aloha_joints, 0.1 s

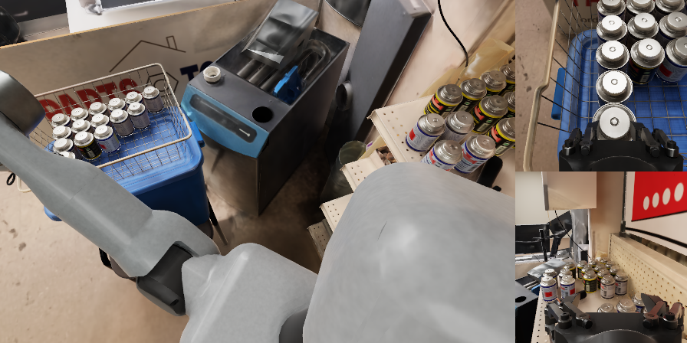R joints 25 -37 -28 83 70 -32 -80, 293 -581 290, 85 45 -27, 48 -88 1, 89. L joints 69 32 51 -76 -146 16 23, 103 836 -157, 20 30 -93, 78 -62 -3, 45. Camera -32 55 714, 42 22 -88, 46 -89 0
[1.209, 0.566, 0.887, -1.335, -2.549, 0.283, 0.395, 0.50, 0.436, -0.643, -0.489, 1.440, 1.226, -0.564, -1.398, 1.00]

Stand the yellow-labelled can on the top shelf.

[1.203, 0.649, 0.891, -1.354, -2.549, 0.333, 0.426, 0.00, 0.436, -0.643, -0.489, 1.440, 1.226, -0.564, -1.398, 1.00]
